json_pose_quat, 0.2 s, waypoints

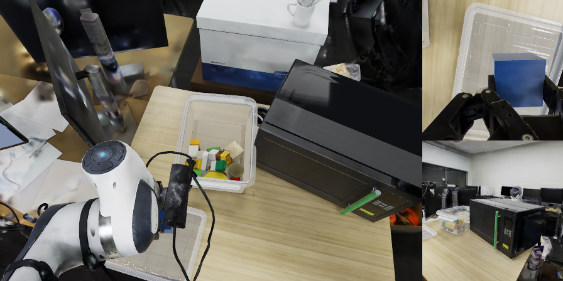R 363 183 172, -3 -12 -99, -97 -22 6, 53. Camera 244 18 889, 46 13 -88, 27 -96 0
{"arm": {"position": [0.363, 0.183, 0.172], "rotation": [0.055, 0.780, -0.622, 0.025], "gripper": 0.053}}

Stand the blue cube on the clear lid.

{"arm": {"position": [0.361, 0.192, 0.143], "rotation": [0.044, 0.781, -0.623, 0.026], "gripper": 0.013}}
